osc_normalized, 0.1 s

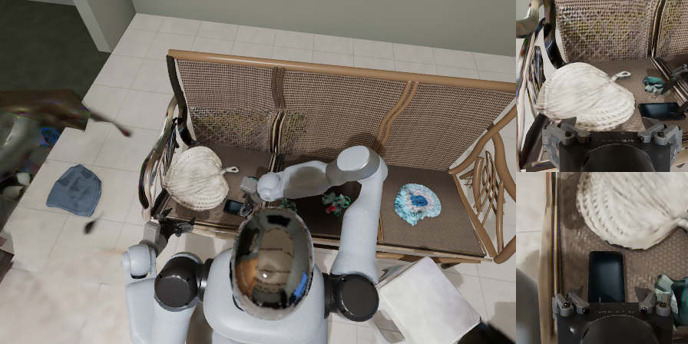R 403 124 39, 8 40 -91, 99 -16 1, 81. L 303 333 153, 79 -20 -57, -23 -97 2, 102. Camera -124 23 1285, 49 3 -87, 10 -99 2

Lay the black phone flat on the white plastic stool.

[0.006, 0.020, -0.044, 0.000, 0.000, 0.000, -0.50, 0.000, 0.000, 0.000, 0.000, 0.000, 0.000, -1.00]
